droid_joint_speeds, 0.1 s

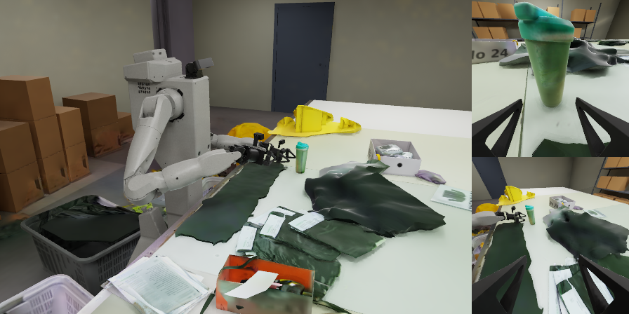R joints -9 -49 13 120 -41 -32 38, 522 -128 309, 40 86 -30, 91 -42 1, 89. L joints -21 29 21 -93 28 1 31, 518 509 76, 95 -25 -16, -25 -97 -1, 89. Camera 928 -1651 881, -32 88 -34, 94 34 0

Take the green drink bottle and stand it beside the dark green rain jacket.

[0.00, 0.00, 0.00, 0.00, 0.00, 0.00, 0.00, 0.00, -0.17, 0.00, 0.12, -0.13, 0.04, 0.01, 0.02, 0.00]
